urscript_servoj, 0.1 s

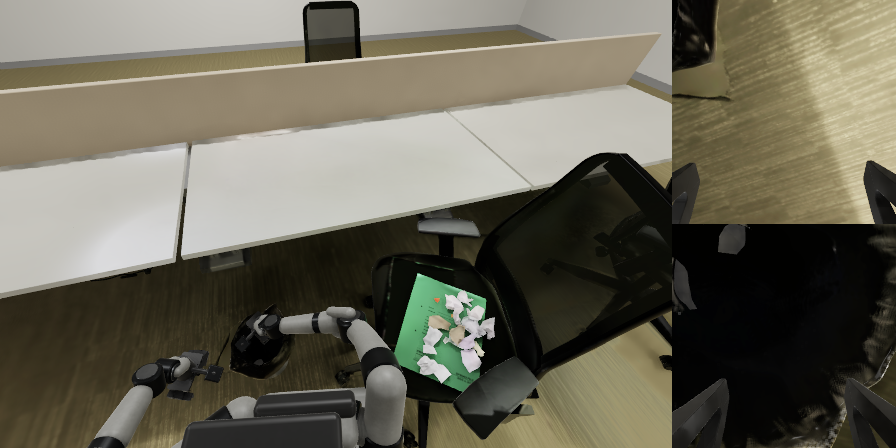R joints -53 -12 -88 -71 -20 31 -48, 387 236 302, 19 26 -95, 63 71 32, 64. L joints -88 118 -102 -126 -14 -10 -63, 174 379 460, 0 -1 -100, -98 17 0, 89. Camera -117 -48 1466, 68 -4 -73, -6 -100 0
servoj([-0.9257, -0.2092, -1.5421, -1.2397, -0.3486, 0.5416, -0.8357]) # right
rq_move(75) # right
servoj([-1.5442, 2.0655, -1.7740, -2.1997, -0.2503, -0.1724, -1.0984]) # left
rq_move(3) # left

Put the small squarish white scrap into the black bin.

servoj([-0.9224, -0.2148, -1.5449, -1.2431, -0.3512, 0.5571, -0.8268]) # right
rq_move(72) # right
